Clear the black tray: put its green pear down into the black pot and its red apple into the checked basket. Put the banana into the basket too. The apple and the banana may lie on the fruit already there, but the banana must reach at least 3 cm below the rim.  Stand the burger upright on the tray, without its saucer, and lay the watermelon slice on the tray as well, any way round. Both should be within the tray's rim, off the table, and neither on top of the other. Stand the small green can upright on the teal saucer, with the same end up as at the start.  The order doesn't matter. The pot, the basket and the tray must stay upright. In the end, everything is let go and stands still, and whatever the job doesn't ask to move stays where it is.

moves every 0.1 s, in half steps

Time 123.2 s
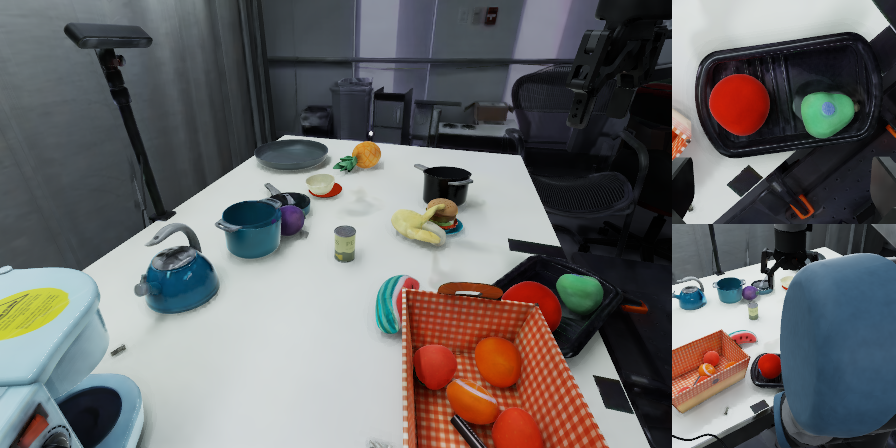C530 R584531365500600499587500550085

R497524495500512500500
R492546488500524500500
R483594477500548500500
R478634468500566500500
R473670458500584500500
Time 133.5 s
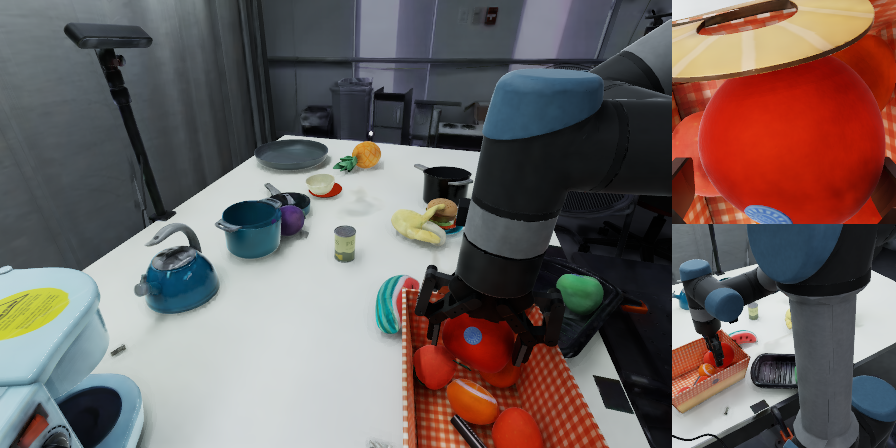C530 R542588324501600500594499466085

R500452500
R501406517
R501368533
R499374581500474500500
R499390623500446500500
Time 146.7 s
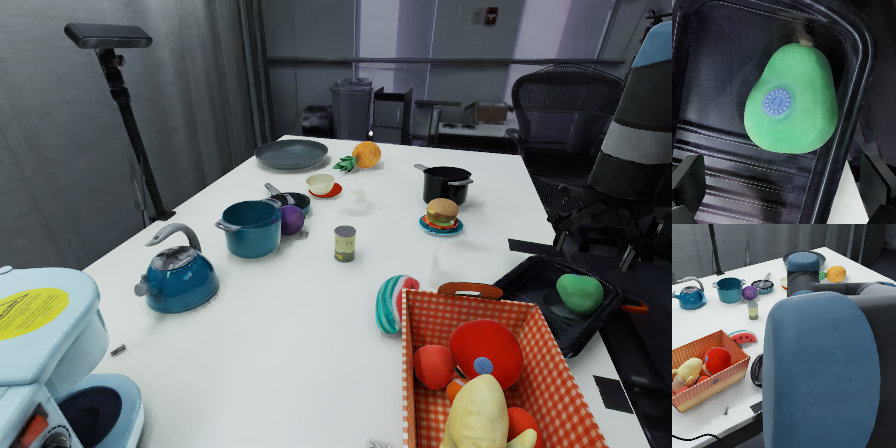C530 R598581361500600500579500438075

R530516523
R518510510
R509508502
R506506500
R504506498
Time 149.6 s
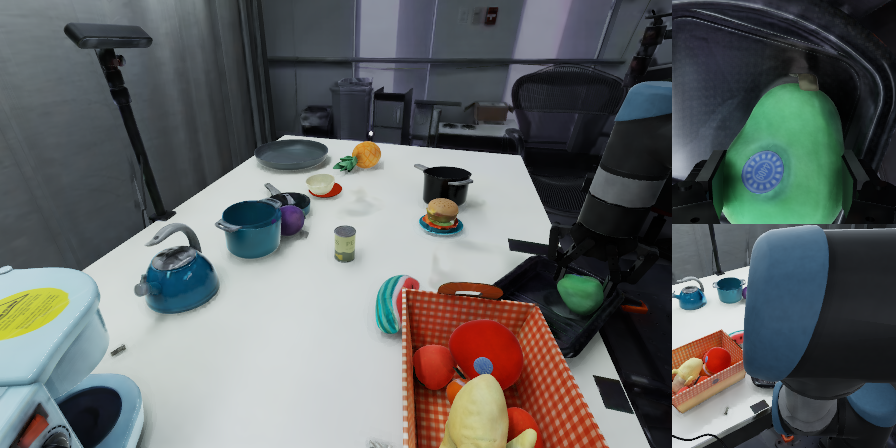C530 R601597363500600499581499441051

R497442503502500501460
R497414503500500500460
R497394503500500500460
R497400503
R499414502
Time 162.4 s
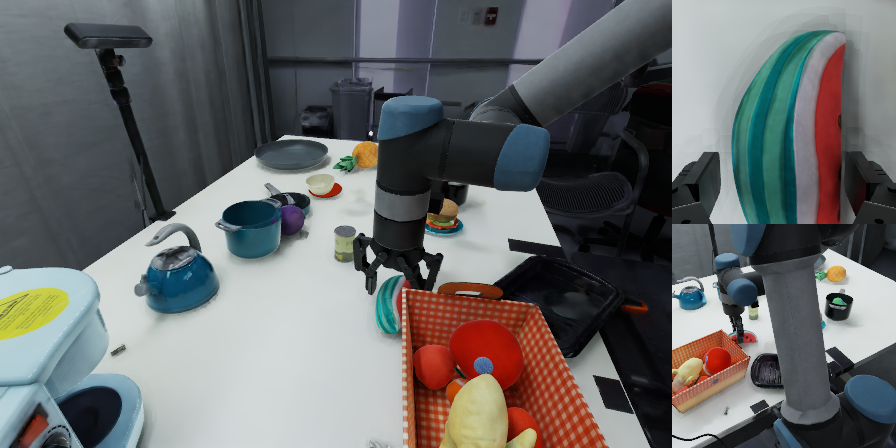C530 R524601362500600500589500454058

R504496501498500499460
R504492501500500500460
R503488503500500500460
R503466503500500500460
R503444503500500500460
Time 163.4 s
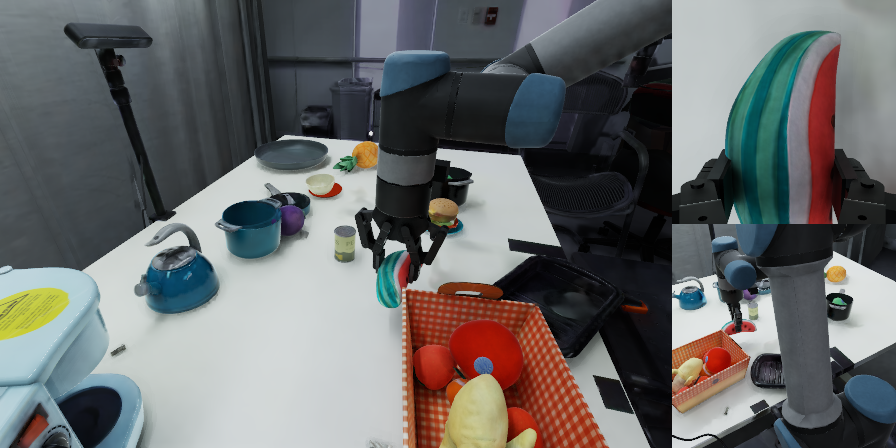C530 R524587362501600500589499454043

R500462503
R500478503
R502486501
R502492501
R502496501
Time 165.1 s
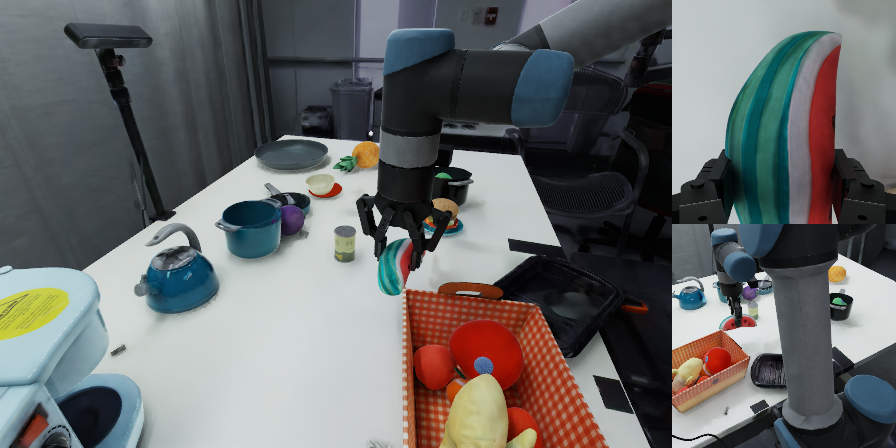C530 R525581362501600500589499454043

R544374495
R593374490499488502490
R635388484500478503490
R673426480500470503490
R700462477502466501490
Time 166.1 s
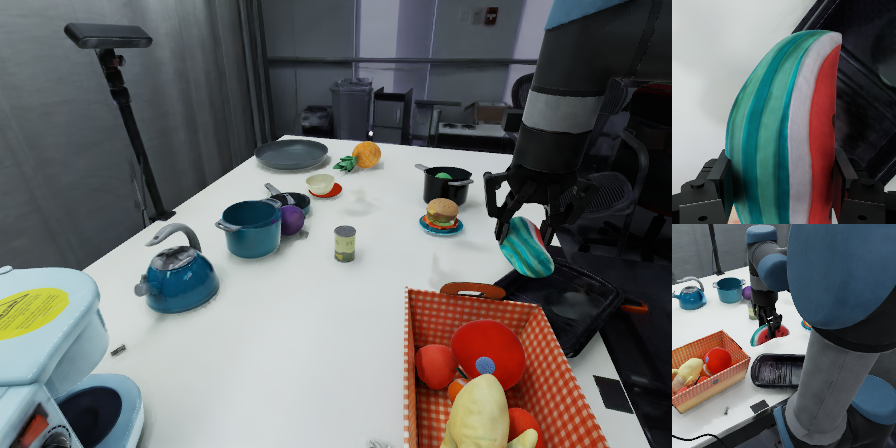C530 R569572358501600500598499478043

R587664488500488500490
R552650492500494500490
R528632495
R515600497
R508574497
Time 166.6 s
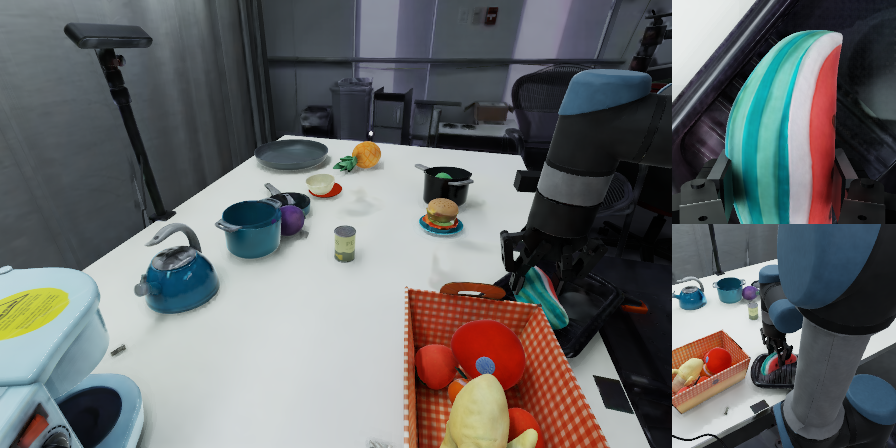C530 R578594356501600500598499482043

R504550498
R503534500
R500522500502500501519
R500512500502500501519
R500506500500500500519
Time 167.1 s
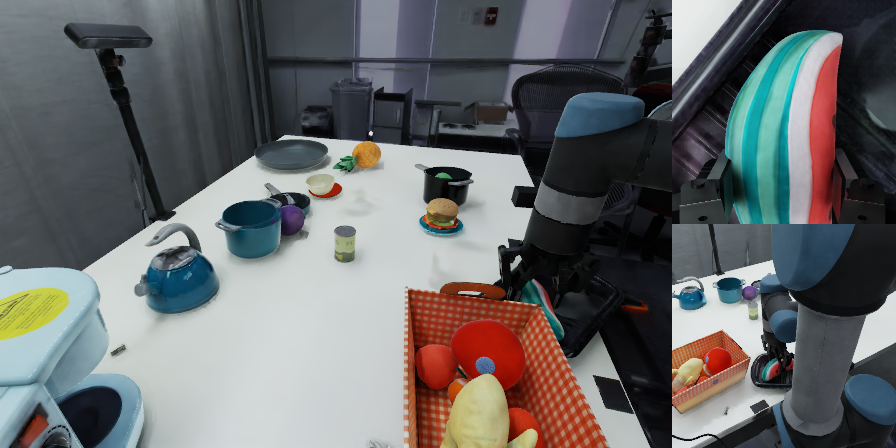C530 R578599356500600500598500482045

R500502500500500500519
R500500500500500500514
hold
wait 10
R500476500
R500452500
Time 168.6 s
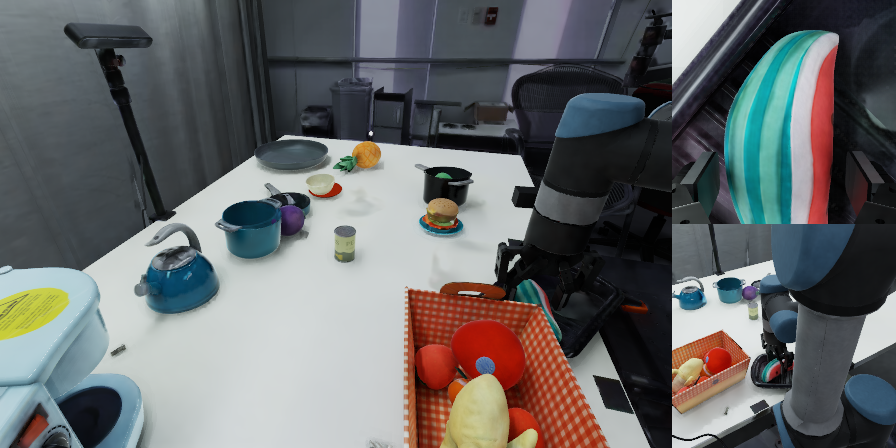C530 R578599356500600500598500482062

R491426535
R483406572
R471416623499500502507
R461432665499500502507
R456454692500500500511
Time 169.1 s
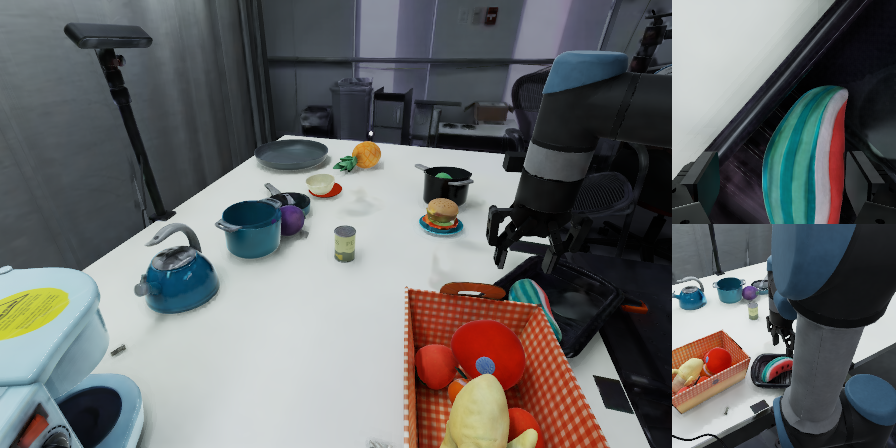C530 R575587368500600500598500482065

R452470709500500500511
R451482719500500500509
R450488723500500500509
R451492725500500500509
R451494725500500500509
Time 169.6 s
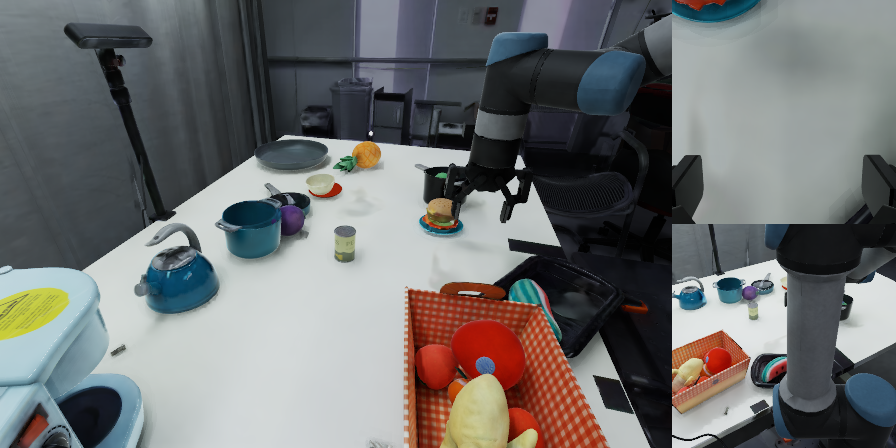C530 R568584400500600500598500482077

R457496703500500500507
R461498683500500500507
R469500640
R477500607
R484502568
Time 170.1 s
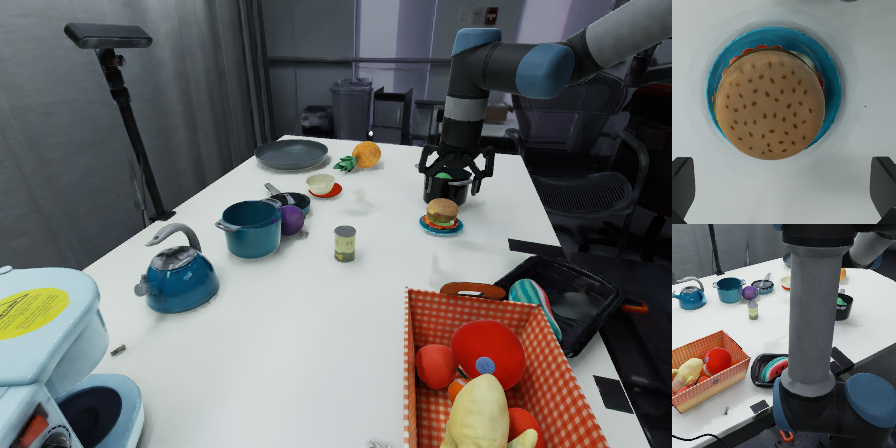C530 R562584425500600500598500482084

R492502540
R495502522
R498502511
R499502507
R498502506
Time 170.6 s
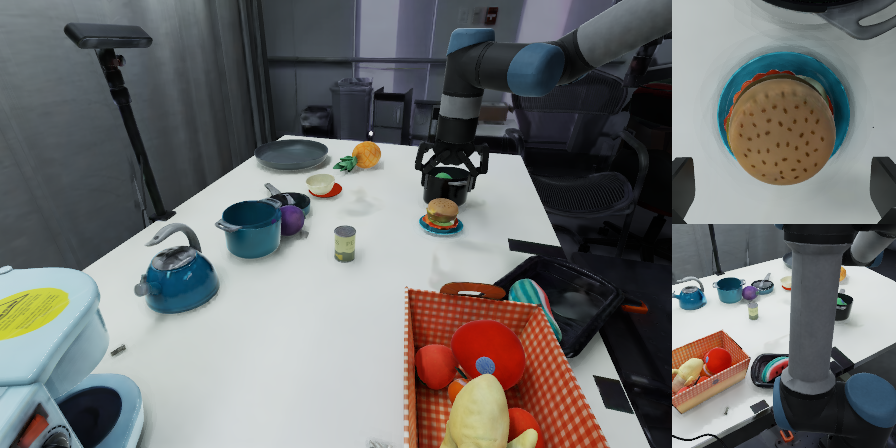C530 R562584429500600500598500482084

R499500504
hold
hold
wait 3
R502522501
R503544505
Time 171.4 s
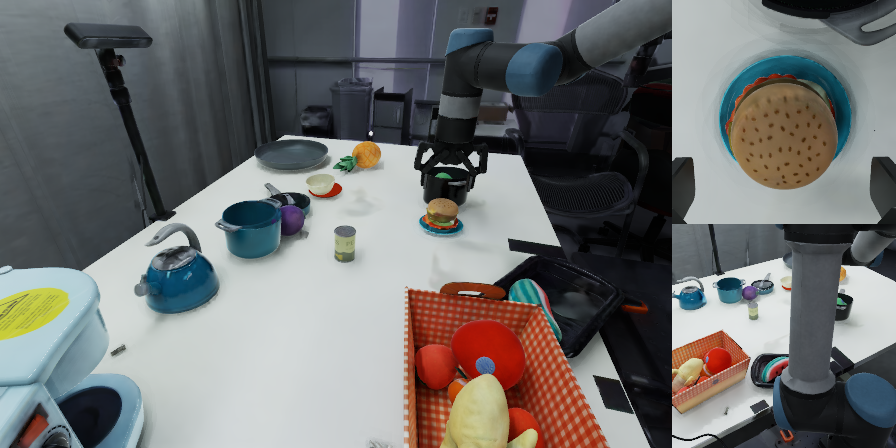C530 R561584429500600500598500482084

R505566504
R503584503
R503580500
R503572500
R503554497
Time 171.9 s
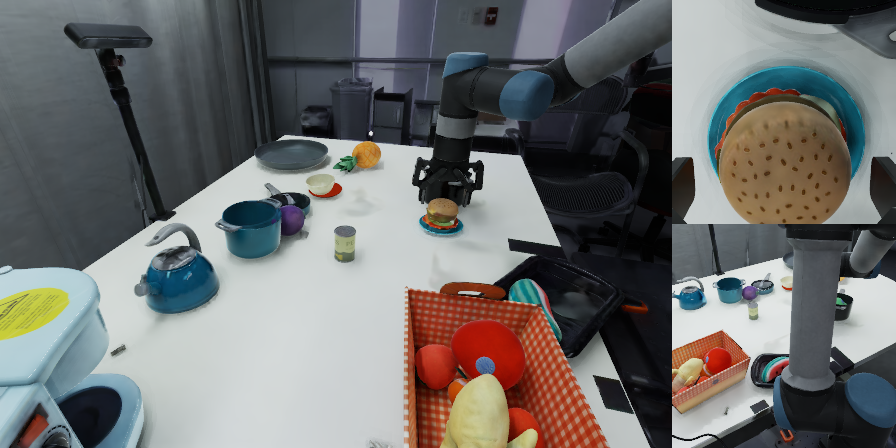C530 R561594430500600500598500482084

R503542497
R503526497500500500495
R503516497500500500495
R503506497500500500489
R503500497500500500489
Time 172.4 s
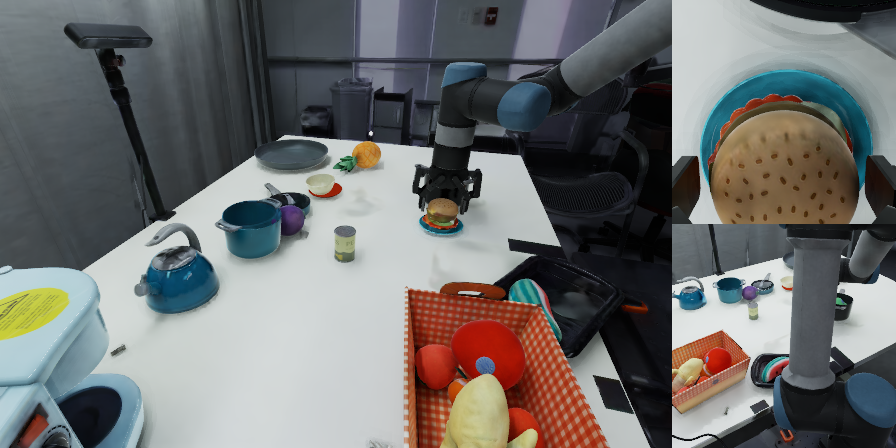C530 R562598430500600500598500482079

R503496497500500500460
R503492497500500500460
R503488497500500500460
R503484497500500500460
R500464497500500500460
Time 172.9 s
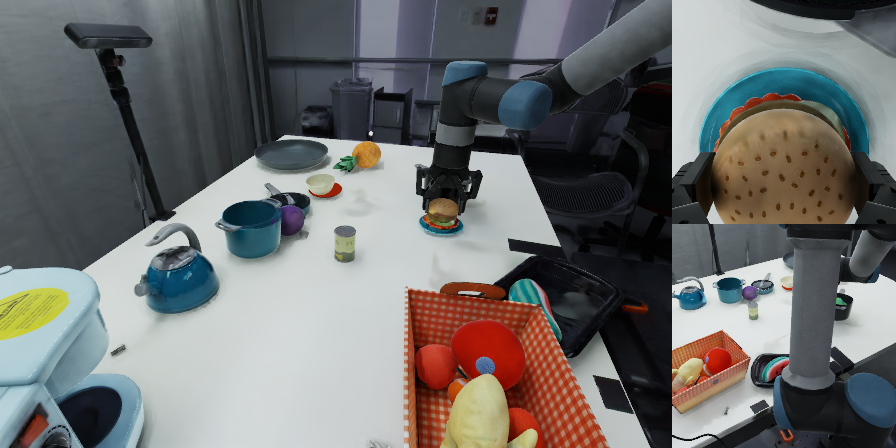C530 R562597430500600500598500482063

R501442498500500500460
R500416500500500500460
R500396500
R500402500
R500416500
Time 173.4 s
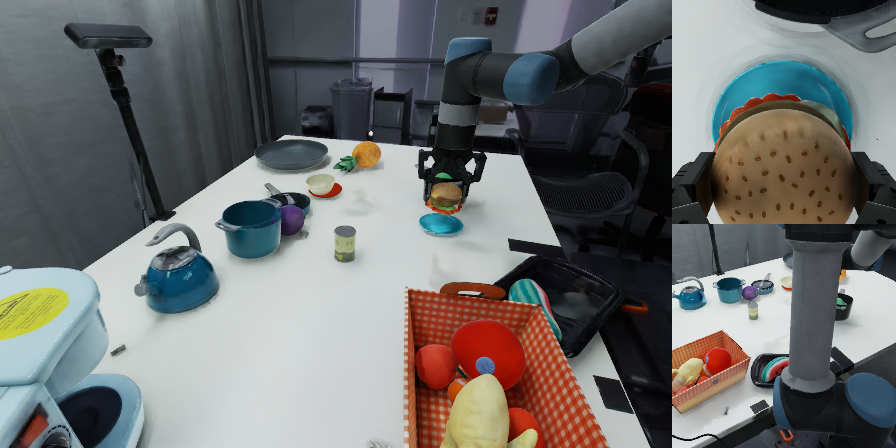C530 R562586430501600499598499482063

R500440500
R500462500
R500476500
R499486502
R499490502
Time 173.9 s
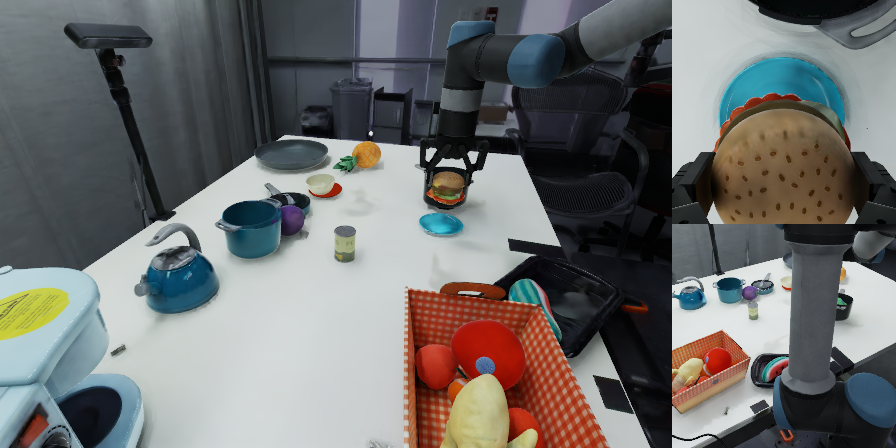C530 R562581430501600499598499482063

R499494502
hold
hold
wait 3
R509490484
R519480469
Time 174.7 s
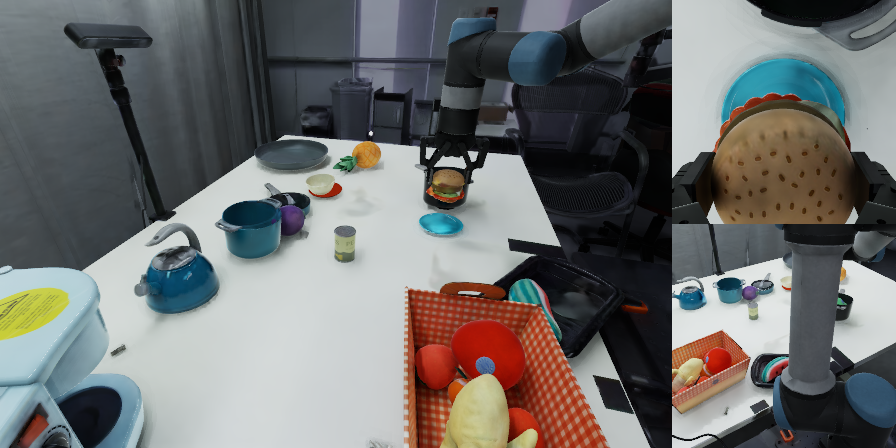C530 R562579430500600500598500482063

R543476429
R566476393
R587482359
R600490335
R609496322
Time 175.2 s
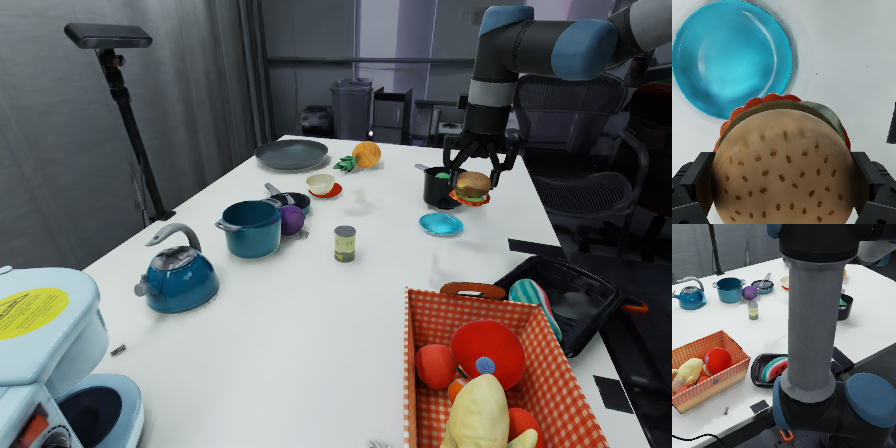C530 R572575414500600500598500482063

R614500313
R616504310
R616506307
R616522310
R614540313
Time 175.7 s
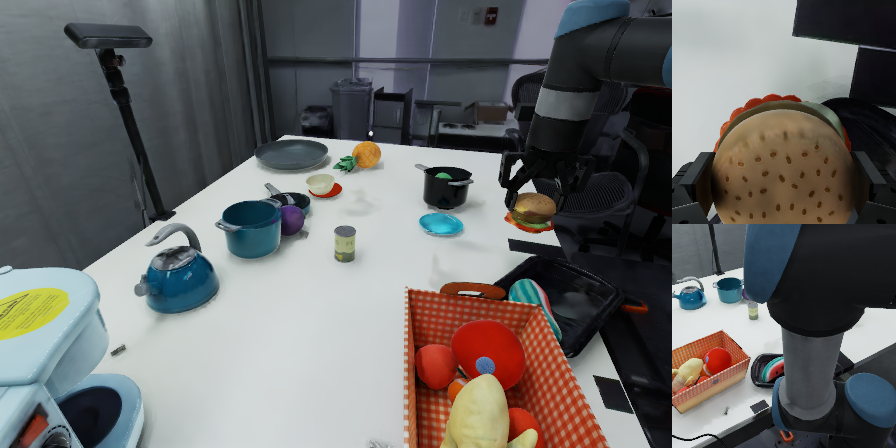C530 R589575387500600500598500482063

R596574343
R578604369
R553612411
R533610444
R517590468
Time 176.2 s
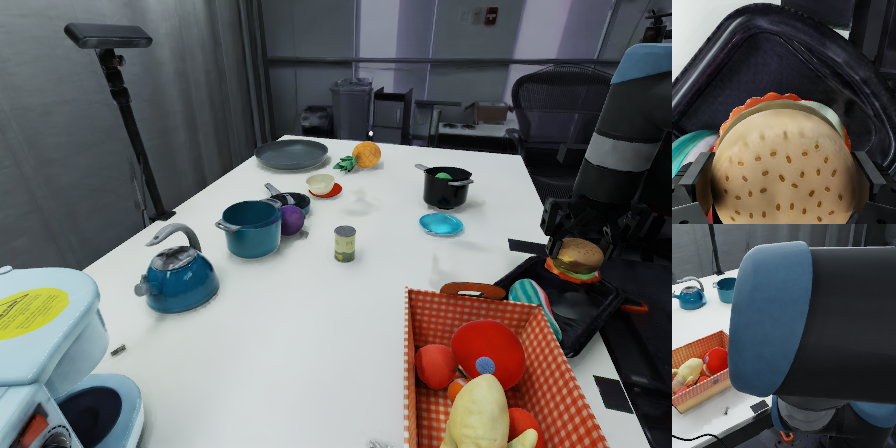C530 R600588369500600500598500482063

R511570481
R506552487
R505538491
R504526493
R502518494
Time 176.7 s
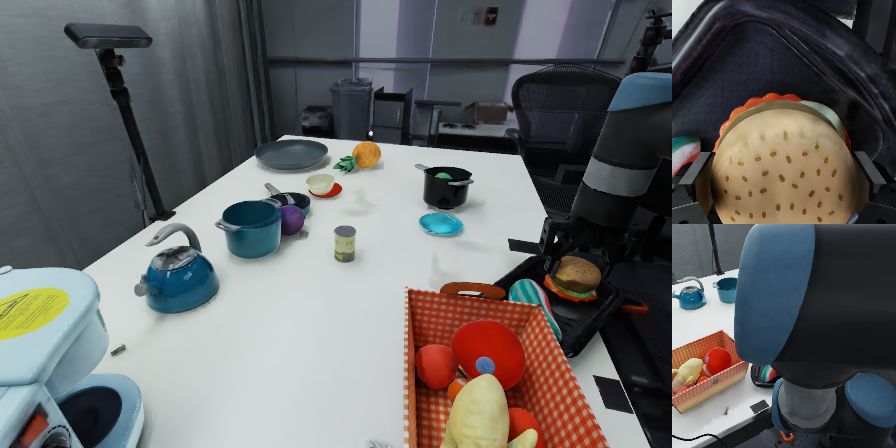C530 R600595368500600500598500482063

R502512494498500499516
R502508494498500499516
R502506494498500499516
R502506494498500499516
R502504494498500499513
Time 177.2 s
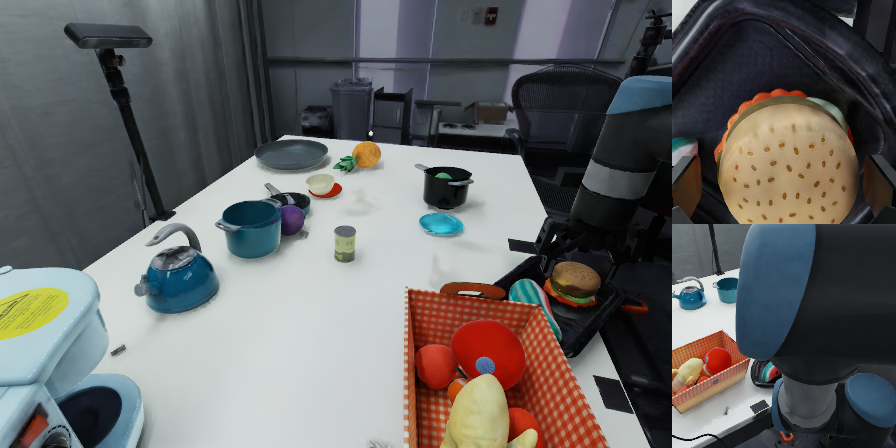C530 R600596368500600500598500481078

R501504496
hold
hold
hold
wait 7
R500474503
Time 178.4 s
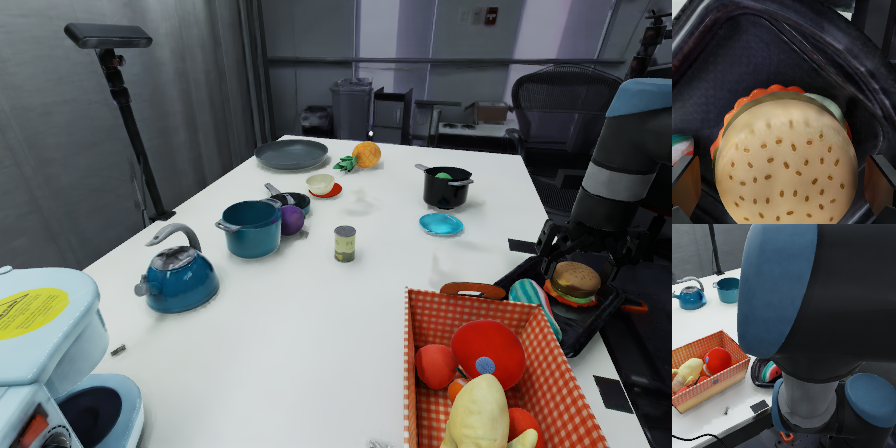C530 R601596367501600500598499481079

R502450501
R465424512
R431406525
R383418541
R342436554
